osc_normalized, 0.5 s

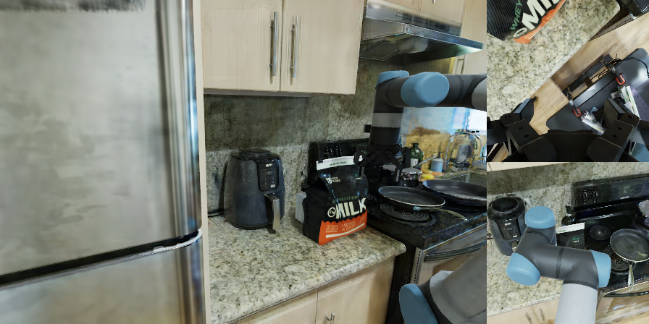R 326 9 314, 1 0 -100, -65 -76 -1, 85. Camera -156 649 516, 90 -37 -22, -38 -93 0

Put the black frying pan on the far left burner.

[0.026, -0.438, -0.144, -0.127, -0.175, 0.054, -1.00]
